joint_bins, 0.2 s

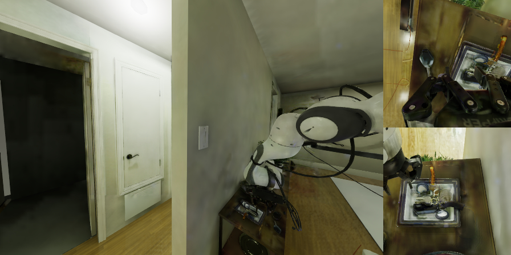R joints -3 49 -26 -115 48 154 10, 481 -303 75, 2 0 -100, 97 24 2, 53. Camera 364 477 643, 69 -72 -6, -73 -69 1

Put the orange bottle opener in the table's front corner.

134 131 127 133 126 125 142 152
